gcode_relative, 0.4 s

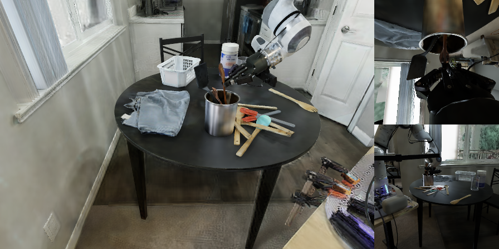R 597 48 220, 31 82 -49, -94 34 -3, 10. Camera 70 647 551, 65 -51 -56, -61 -79 1

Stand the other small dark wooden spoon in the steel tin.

G91 G1 X-1.1 Y-4.2 Z-22.7 A-0.2 B0.1 C0.1 S0.0
